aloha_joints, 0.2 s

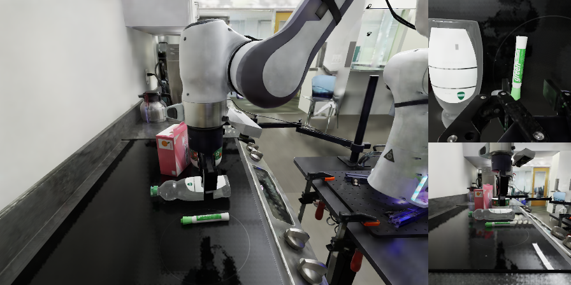R joints 11 21 -1 -120 -1 141 1, 575 100 101, -1 -1 -100, -15 99 -1, 48. Camera 573 511 403, -3 -91 -40, -100 4 0
[0.201, 0.365, -0.025, -2.089, -0.009, 2.454, 0.026, 0.55]

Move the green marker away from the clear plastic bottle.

[0.203, 0.369, -0.023, -2.083, 0.004, 2.468, 0.041, 0.56]
